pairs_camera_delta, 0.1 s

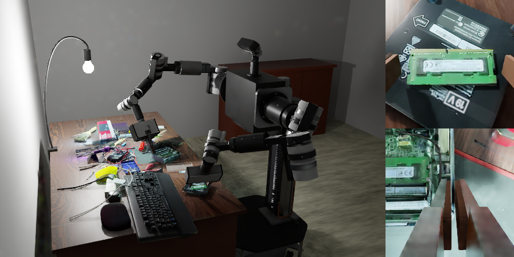R -206 120 1948, 38 92 -13, -75 22 -62, 3. L 28 243 1634, -13 47 88, 98 -6 18, 74. Camera 824, 0 -94 -34

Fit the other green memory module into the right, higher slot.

R: position x=+0 y=+0 z=+0 rotation rx=+0.1 ry=+0.0 rz=+0.0 grip=-3 | L: position x=+0 y=+3 z=+1 rotation rx=-0.1 ry=+0.0 rz=+0.0 grip=+1
